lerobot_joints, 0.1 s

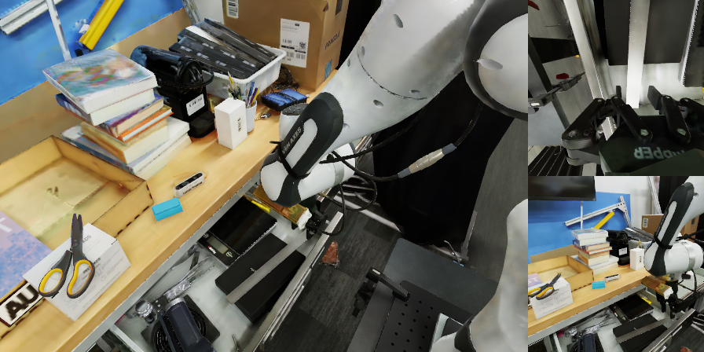R joints 29 17 -37 -143 19 149 74, 420 -79 263, -14 4 -99, 98 -16 -14, 44. Camera 200 377 935, 43 -58 -69, -80 -60 0
{"j1.pos": 29.4, "j2.pos": 16.9, "j3.pos": -37.4, "j4.pos": -143.3, "j5.pos": 19.3, "j6.pos": 148.7, "j7.pos": 74.5, "grip.pos": 53}

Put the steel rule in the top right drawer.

{"j1.pos": 29.2, "j2.pos": 17.4, "j3.pos": -36.5, "j4.pos": -143.2, "j5.pos": 20.3, "j6.pos": 149.1, "j7.pos": 74.1, "grip.pos": 53}
